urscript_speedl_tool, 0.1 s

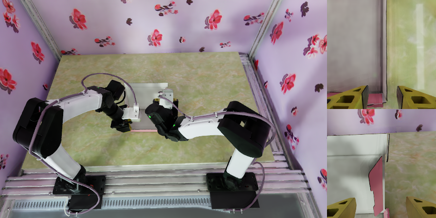R 4 708 507, 2 32 95, 100 -1 -2, 50. L -158 789 423, 41 91 -4, -1 -4 -100, 31. Camera 848, -1 84 54, 100 1 0

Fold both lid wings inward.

speedl(in_tool([0.000, 0.000, 0.000, 0.00, 0.00, 0.00]), a=5) # right
rq_move(105) # right
speedl(in_tool([0.001, 0.002, 0.022, 0.00, 0.00, 0.00]), a=5) # left
rq_move(167) # left
